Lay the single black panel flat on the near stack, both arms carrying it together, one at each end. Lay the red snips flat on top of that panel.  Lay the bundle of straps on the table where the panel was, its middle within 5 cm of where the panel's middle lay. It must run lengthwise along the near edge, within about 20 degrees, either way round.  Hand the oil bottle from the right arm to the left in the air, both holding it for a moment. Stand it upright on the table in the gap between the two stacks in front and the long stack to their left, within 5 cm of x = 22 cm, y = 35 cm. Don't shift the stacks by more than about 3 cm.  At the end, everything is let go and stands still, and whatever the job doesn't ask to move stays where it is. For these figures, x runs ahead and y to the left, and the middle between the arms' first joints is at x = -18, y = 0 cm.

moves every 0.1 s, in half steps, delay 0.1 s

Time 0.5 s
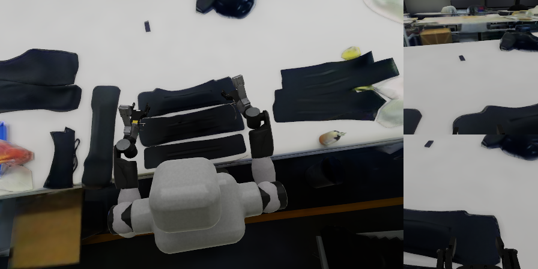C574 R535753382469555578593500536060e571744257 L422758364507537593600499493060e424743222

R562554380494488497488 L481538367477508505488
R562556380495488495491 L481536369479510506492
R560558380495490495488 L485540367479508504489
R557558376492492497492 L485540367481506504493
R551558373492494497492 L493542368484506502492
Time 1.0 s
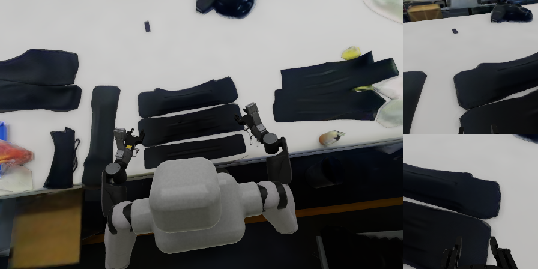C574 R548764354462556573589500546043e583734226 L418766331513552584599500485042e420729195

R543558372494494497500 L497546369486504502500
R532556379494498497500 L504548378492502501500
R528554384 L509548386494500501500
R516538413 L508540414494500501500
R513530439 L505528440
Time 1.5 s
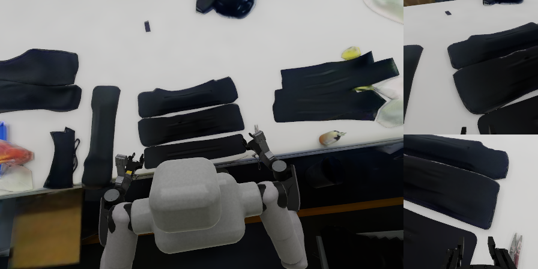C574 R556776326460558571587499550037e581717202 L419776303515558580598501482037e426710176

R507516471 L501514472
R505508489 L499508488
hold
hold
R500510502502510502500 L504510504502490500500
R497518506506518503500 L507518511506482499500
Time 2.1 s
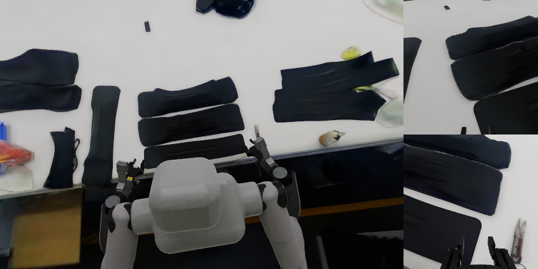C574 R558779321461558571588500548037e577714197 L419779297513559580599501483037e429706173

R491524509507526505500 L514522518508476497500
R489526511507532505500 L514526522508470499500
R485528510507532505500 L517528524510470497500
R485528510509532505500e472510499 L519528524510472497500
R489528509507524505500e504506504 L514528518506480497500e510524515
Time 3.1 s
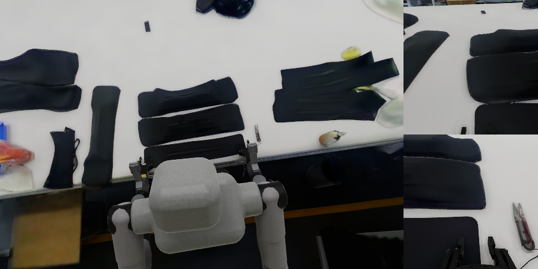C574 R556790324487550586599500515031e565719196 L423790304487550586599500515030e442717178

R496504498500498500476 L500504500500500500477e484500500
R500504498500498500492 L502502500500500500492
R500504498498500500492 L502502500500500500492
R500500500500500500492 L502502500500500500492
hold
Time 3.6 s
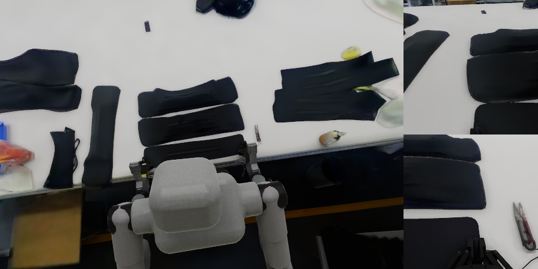C574 R555791324487550586599500515009e568719197 L423791304487550586599500515009e440717178

hold
hold
hold
R498478502504500500492 L502476502504500500492
R496454504510500501492 L502452504510500501492
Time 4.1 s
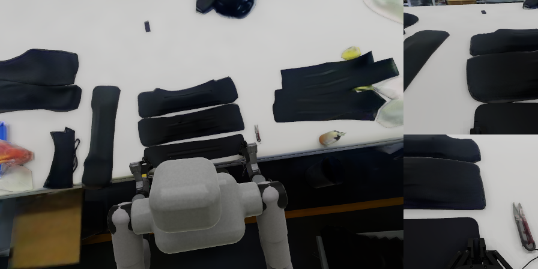C574 R555790324487549586599500515009e568718197 L423790304487549586599500515009e440717178

R495414509520500502492 L501416506520500504492
R499392510524500505492e524460481 L499394508524500505492e483460476
R498388536522500505492e532482498 L490390531522498503492e475482489
R489396561518498500492 L489396555518500502492
R484414599512498499492 L484416589510500503492
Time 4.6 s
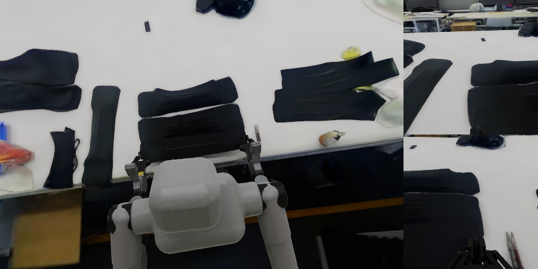C574 R554769329485535592599501515009e572715196 L423768309485535593599500516009e438713176

R482436621506498501492 L479438608
R481466627500498498492 L479470614500498500492
R480494622494498497492 L477500610492496499492
R485528591492498499492 L484534581490498499492
R491546563492498499492 L489548555492500497492
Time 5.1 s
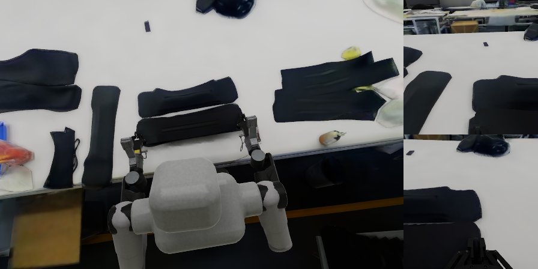C574 R549764355484539591599500517009e574732214 L418763333484539591599501517009e434731192

R497566530490500497492 L495570524490500497492
R498564514494500497492 L497568510494498499492
R500558504 L500560502494498499492
R500548502496500500492 L500548500
R500524502 L498524502
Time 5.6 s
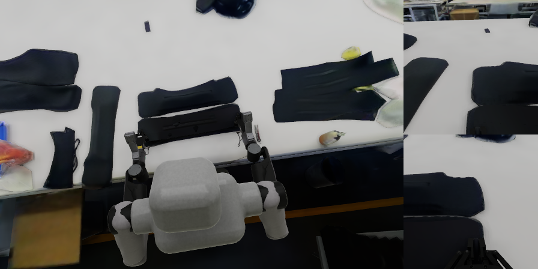C574 R549779361485545588599500517009e574738224 L418779338484545588598500518009e434737200

R500504504 L500508500
R500496504
hold
R500496502
R500496502
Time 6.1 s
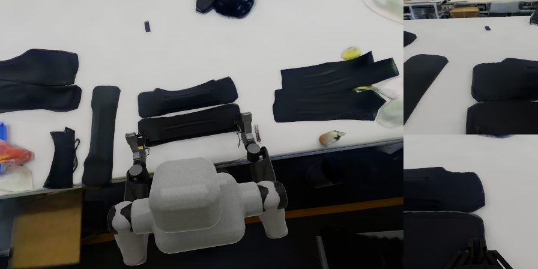C574 R549781361485546588598500517009e573738224 L418781338484545588598500518009e434737201

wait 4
R500500500500500500528 L498500500498500500528
R500500500500500500528 L498500500498500500528
R500500500500500500522 L498498500500500500521
R500500500500500500505 L500500500
hold
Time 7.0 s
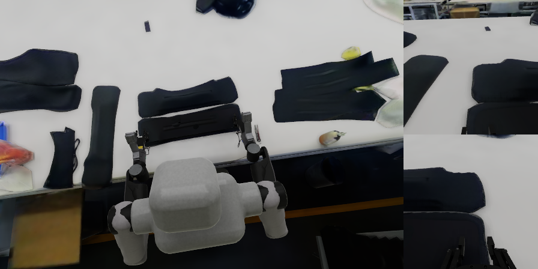C574 R549781361484545588598500517035e573738224 L417781338484545588598500518035e434737201

hold
hold
R515484494 L487480490494502499500
R528468487 L474460483490504499500
R548468465494500497500 L444444459493496495507
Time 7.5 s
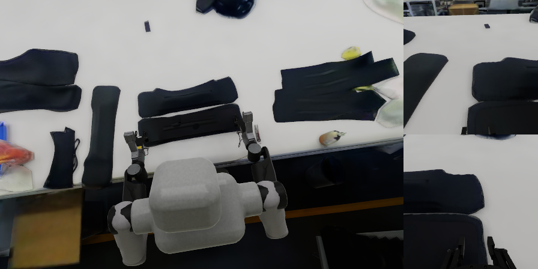C574 R550779361484545588598501517035e574737223 L416779337486548586599500516035e434736199

R561476447490500497500 L427444435491488491507
R573502424484500496500 L412464409495474489517
R576528404478500495500 L407482397501464488513
R574538402477502493500 L410500391500462484519
R569536405477502493500 L414498395500464484513
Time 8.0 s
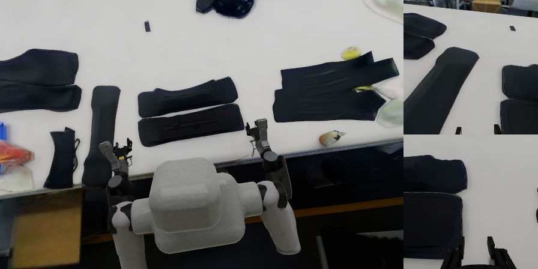C574 R566777344485555582599501517035e580727211 L397769318476553581593489535055e437728188

R551526429482500496505 L435498422501474490512e517460462
R536518450488500497505 L456500445501482494506e496466469
R517508476494500499500 L481502472498492498500
R505504491 L493502489
hold
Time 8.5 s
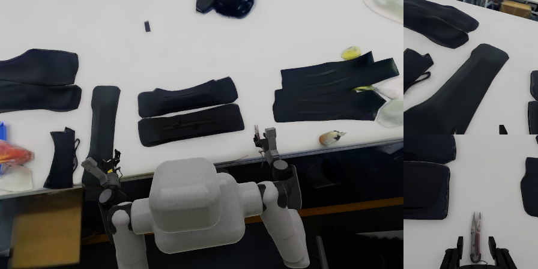C574 R576782332487564576599500516039e583718204 L385769304466554577585482550069e442721181

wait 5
R499516508500502500500
R500532518500504500500
R498536520
R498532516500504500500
R499526510
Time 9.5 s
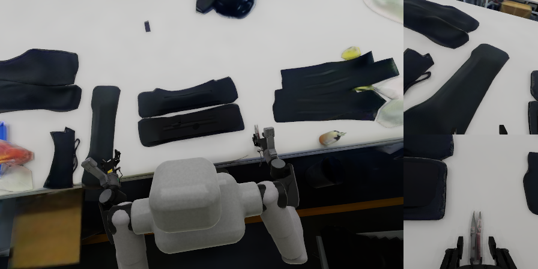C574 R576788334489564576599500515039e582721206 L385769303466554577584482550069e442721181

R498522504
R500512502500500500460
R500506500500500500460
R500502502500500500473
R500502500500500500488
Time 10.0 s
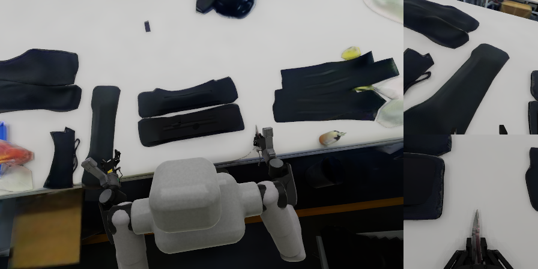C574 R575791335489564576599500514013e582723208 L385769303466554577584482551069e442721181

R500502502500500500488
R500502500500500500488
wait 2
R494478499
R490454499
R488440501
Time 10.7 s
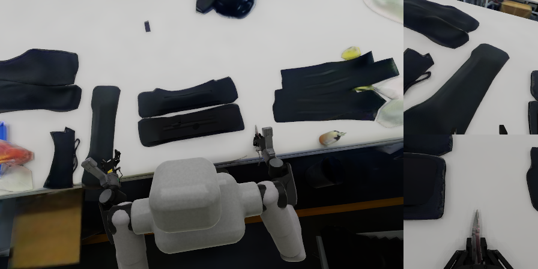C574 R574789334489565575599501514013e582723207 L385769303466554577584482550069e442721181

R490444499
R494466499
R500486500
R502496500
R502496500
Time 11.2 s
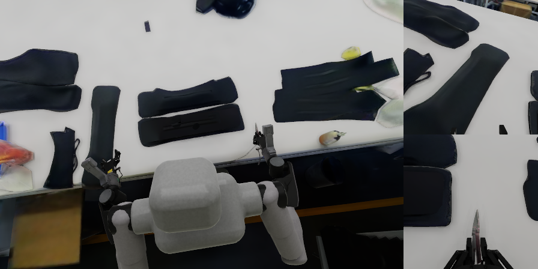C574 R573781334489565575599500514013e582721205 L385769303466554577584482550069e442721181

R502496500
R502496500
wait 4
R477496509502496502490 L482502484500496498500
R452494516504492504490 L466504468500490496500
R414488530505482509490 L437506440501480492500
R388484541507478511490 L419508422503472488500e498472480
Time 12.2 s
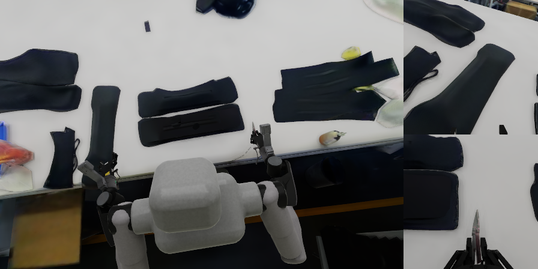C574 R566780336485563576598503518013e582722207 L380769299463555575581479555069e443719180

R374480548509474511490 L402512406503466488500e495470477
R368482547509474511490 L401514404503468488500
R386488541509478509490 L399514404505466489500
R405492537507482509490 L399516402505464489500
R436516531503488506490 L408514411507464489500e490498499
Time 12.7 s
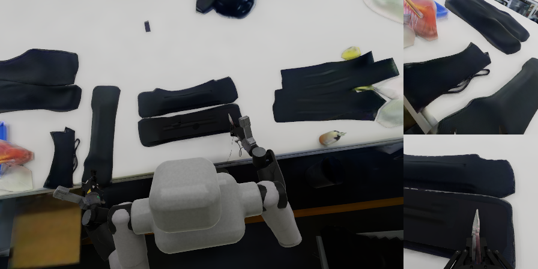C574 R537776346464556575592510537013e582731219 L356773276449557565558467574069e445716177

R459534525 L413512419509464491500e482498498
R480536514 L437512440505476495500
R489526507 L457508459502484496500
R496516502 L478500485502492498500
R498508500 L492496499
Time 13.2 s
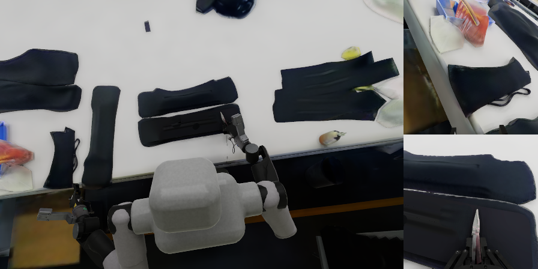C574 R529782350460554574591511541013e580735225 L340776259439558555537460584069e443716177

L500496504e493494495
L500496504e493494495
hold
L500498504
hold
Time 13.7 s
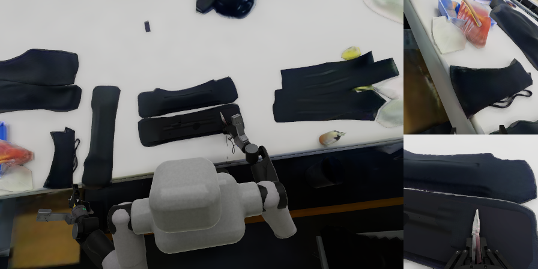C574 R529783350460554574591511541013e580735225 L340776259439558554536459584069e442716177

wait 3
R500500500500500500522 L493498509507494495500
R500500500500500500522 L484498518513490491500
R500500500500500500518 L470496533522482484500
L461498542531476479500e474542535
L454494551535472478500e469548545
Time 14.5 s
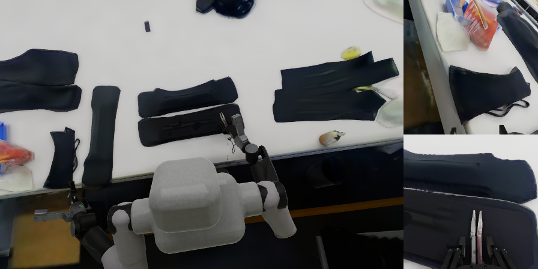C574 R529783350460554574591511541033e580735225 L336776264439557555523446581069e440722182

L452496551535470476500
R502480498 L451492555537470476500
R504462496 L451494555537470476500
R518446498502500500508 L451492555537470476500
R530442498500500498508 L451492555537470474500
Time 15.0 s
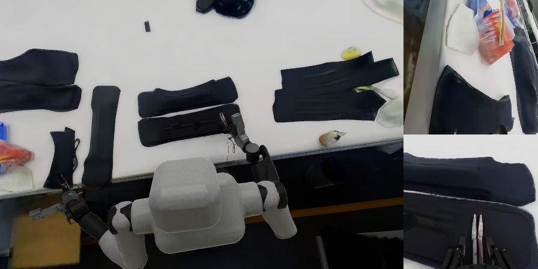C574 R530778350460554574590512541035e581735224 L324775277436553556488421561069e434734197

R554448500500500498525 L456494549535474478500
R570454504502500500521 L460494546531476479500
R564472503500502498522 L472510531520482484500
R546480501500502498512 L481520522513490491500
R522490501500500498507 L493534509507496495500
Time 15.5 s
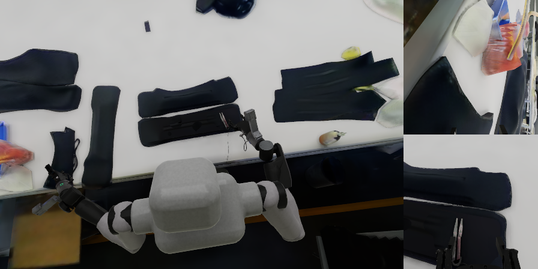C574 R542767351460554574591512541066e586731223 L315775287434550556463414534069e429742212

R508496499 L498534504
L494526479500506498500
L491520459498512498500
L483518438496514498500
L480518429494514497500
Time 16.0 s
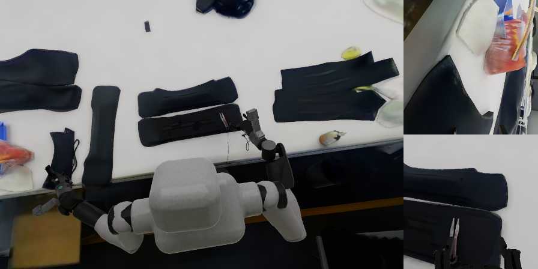C574 R544766351460554574591511541069e587730222 L312778285438548562465412533069e427741211

L495502437494506499500
L512486449
L540482448499506510500
L554480438500512520500
L566498415497512524500
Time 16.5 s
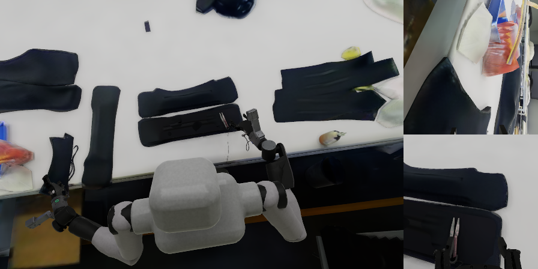C574 R544766350460554574591511541069e587730222 L315775272440545566473411536069e430736201

L569498409497514528500
L557506426496510520500
L539506446496508514500
L519502476499504508500e511478475
L508508487e502486484
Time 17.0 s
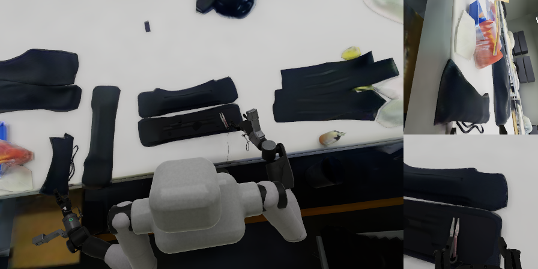C574 R544766350460554574591511541069e587730222 L328773257439533572495408538069e444730190

L504506498
hold
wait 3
L502510500506494501500
L502520502514486504500
L506540503523474507500
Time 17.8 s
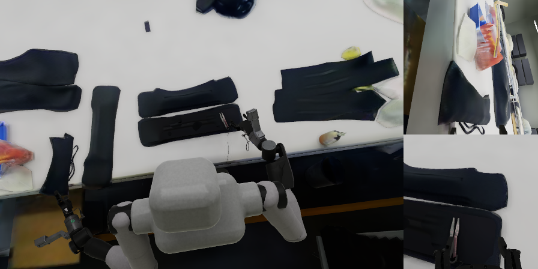C574 R544766350460554574591511541069e587730222 L328775256436531571495407536069e445730190

L507550505531466510500e531532546
L511560509535464508500e522532551
L513564510535466508500
L507554511527472507500
L500542514520478504500
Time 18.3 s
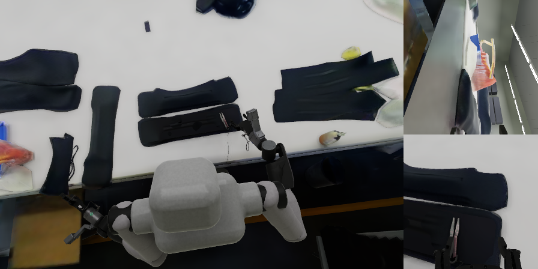C574 R544766350460554574591511541069e587730222 L329786255416505553499400508069e451738202

L475524521512488501500e463516524
L456518529506496499500e444510512
L458504529
L467502522
L482504512500500500460
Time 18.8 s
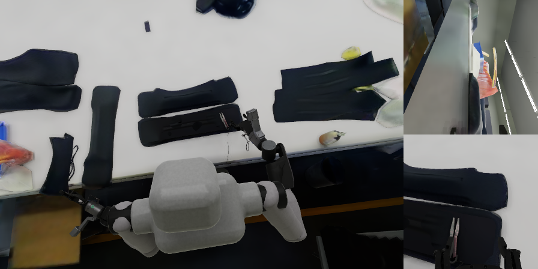C574 R544766350460554574591511541069e587730222 L322791260412500547500400500069e443742209

L493500505500500500460
L502502502500500500460
L502500502500500500462
L502502502500500500474
L502502502500500500492
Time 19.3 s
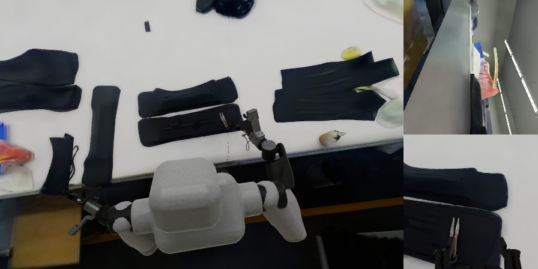C574 R544766350460554574591511541069e587730222 L321791261412500547500400500008e442742210

L500500502502500500492
L500498502502500500493
hold
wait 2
L504476500
L508452501504502502493
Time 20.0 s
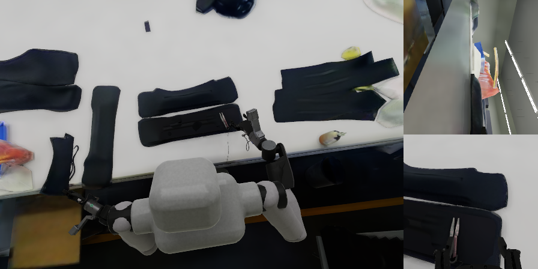C574 R544766350460554574591511541069e587730222 L321791262412501547499400500008e442742209

L510422497507504505493e520478452
L512406497510504503493e521470442
L516420502505504505493
L512442501504504504493
L506474497e501486476
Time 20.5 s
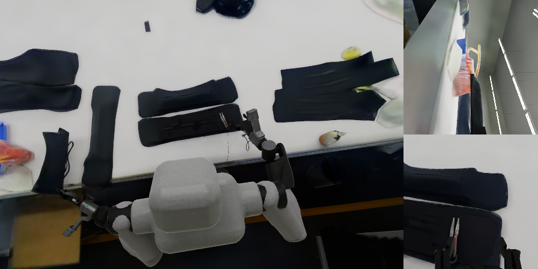C574 R544766350460554574591511541069e587730222 L324773262413495549502400494008e447738201

L500488496e494490481
hold
hold
hold
hold
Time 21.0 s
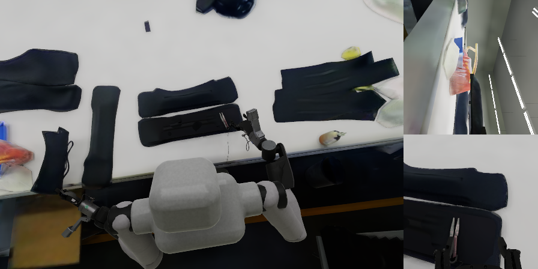C574 R544766350460554574591511541069e587730221 L324771262414495550502400494008e447736198

R521500496502508500500 L520496502500508500493
R541500491504514498500 L541494507500516500493
R575502479506526497500 L577492513500528498493
R598500471511536495500 L603488518500538498493e507440426
R615504461511540495500 L619488518500544500493e496426417
R622504458510542497500 L627490519498548500493
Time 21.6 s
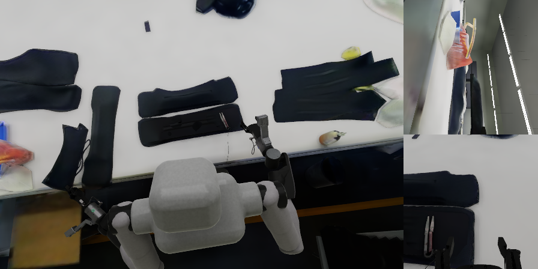C574 R562765347479549585598505522069e581726211 L342767266427493568501400491008e449727188

R626506456511544495500 L628490521498548498493
R624508456511544495500 L627486519500546498493e476432447
R623512450510542497500 L627488519500546500493e465434452
R621512448511542495500 L632494522498546500493
R620516442511540495500 L631496519500542498493
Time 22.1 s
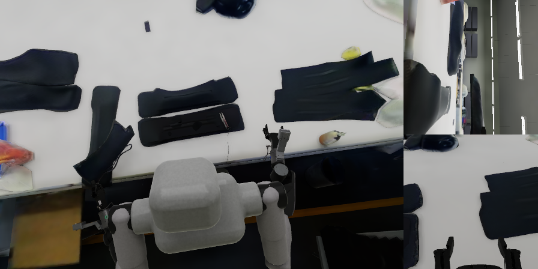C574 R593765337515538591599500484069e568722199 L375763272463493593497400491008e445711175

R616518439511538495500e492484485 L629494517500540498493
R617522433509536495500e508482487 L627498517498538498493e474464483
R608524434509532495500 L627500517500534498493e473470487
R611522430511532495500 L631506515500534500493
R611522428511534495500e506502503 L631508515498530500493
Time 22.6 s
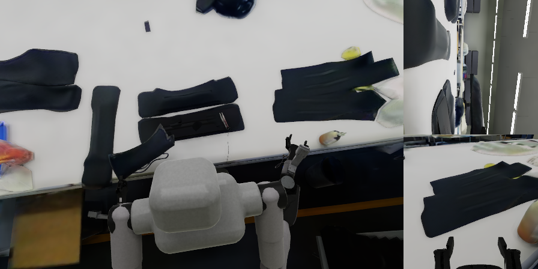C574 R623768322545527585588499453069e564720197 L408762278497493600495400493008e441704170

R608526438509532495500e523504511 L627506517498528498493
R598530451507526495500 L629506515500528498493
R589538482506518497500 L621516516498524500493
R577544511506512497500 L611522517498518502493
R551534526504506498500e539530545 L594530519498510504493
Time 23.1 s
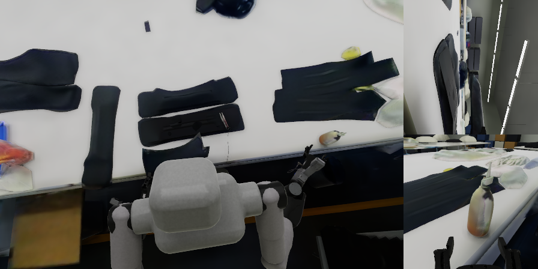C574 R648775310565518574575500434069e567724201 L441766281522495597495400496008e441703170

R529526528e532518534 L584540518495504505493e507526511
R510514519 L559534515e497520510
R501506508 L545524509498502502493
R498504502 L522514505
L508504501
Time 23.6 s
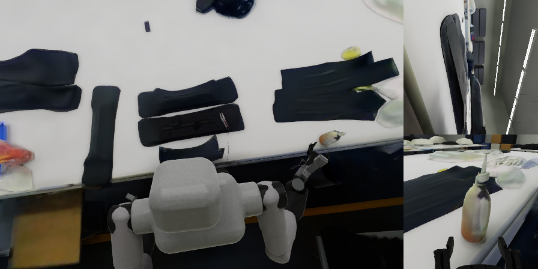C574 R654779314566517573574500433069e572728207 L456773285525499597499400499008e443708172

hold
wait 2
L502514502498500502493
L502528502497500506493
L502538504495500507493
L502540504495500507493e481520510
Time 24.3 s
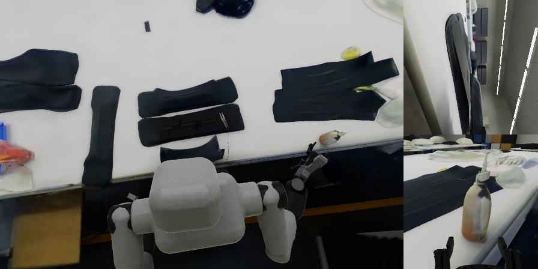C574 R654779314566517573574500433069e572728208 L457777285525501597502400501008e443709173

L502536504495500507493e477518509
L504532502495502505493
L504516502489500505514
L502504502481500504505
L504496500471500505518
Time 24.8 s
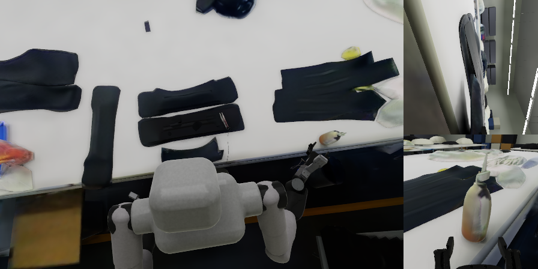C574 R654779314566517573574500433069e572728208 L457784286525510596507401508012e441711174

L502496502465500506513e487450476
L502492504465500506521e486456480
L504494502465500506513
L504496504465498506515
L503498506465498506509
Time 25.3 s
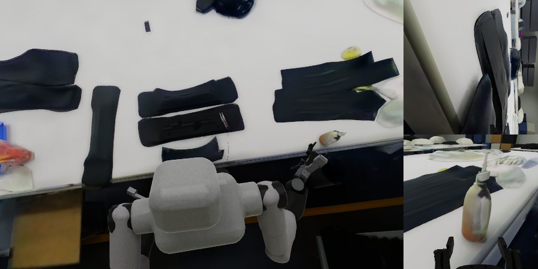C574 R654779314566517573574500433069e572728208 L457785287523542588513409540041e440702170

L504496504469498504510e492494499
L502496504473498503506e486502500
L498498484484502502500
L493496471
L491514457
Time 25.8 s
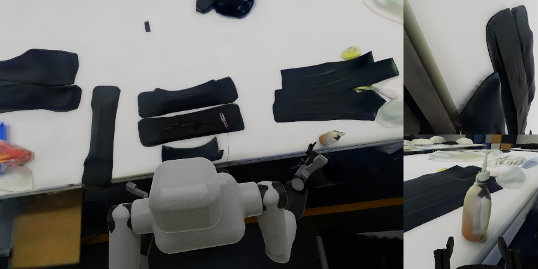C574 R654779314566517573574500433069e572728208 L457784286520560577515420558052e439699169

L489524456
L493520471
L496510485
L499504494
L499504494
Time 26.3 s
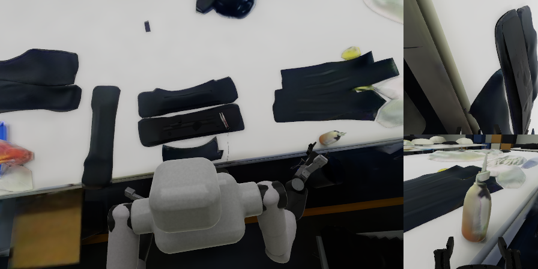C574 R654779314566517573574500433069e572728208 L456786281520561577515421559052e438695167

L498504496
L498504496
L498504496
L498504496
L500502498
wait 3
R518502514
R535506528
R543504541
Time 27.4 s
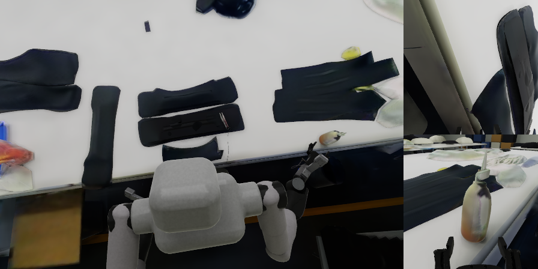C574 R656781315566518573574501433069e573729209 L456787280520561576515421559052e438695167

R543504543
R541504543
R540504541
R534504536
R530504534
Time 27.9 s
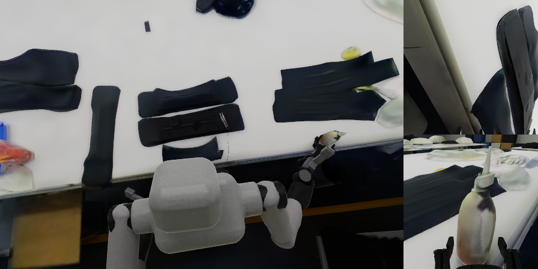C574 R666783325566517573574501433069e580733219 L456787280520561576515421559052e438695167

R516502522500500500460
R505498509500500500460
R502500502500500500460
R502500500498500500460
R502500500498500500460
